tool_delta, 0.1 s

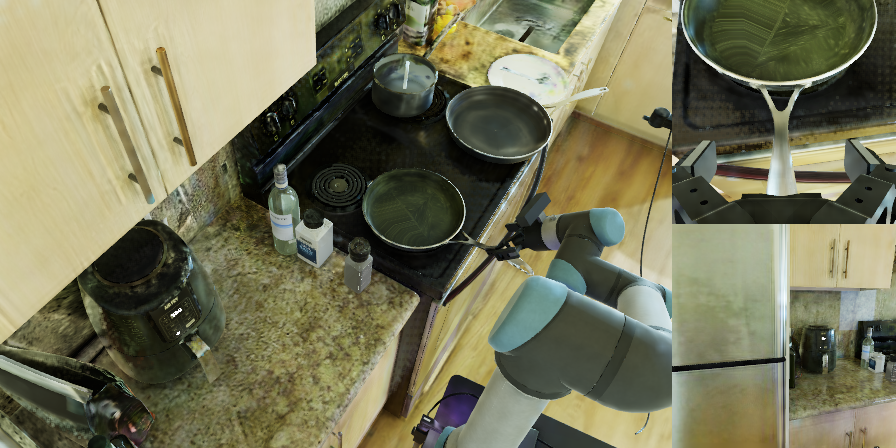R 390 1095 792, -49 75 44, 66 0 75, 85. Camera 1273, 0 79 61, 100 0 0

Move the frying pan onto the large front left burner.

done
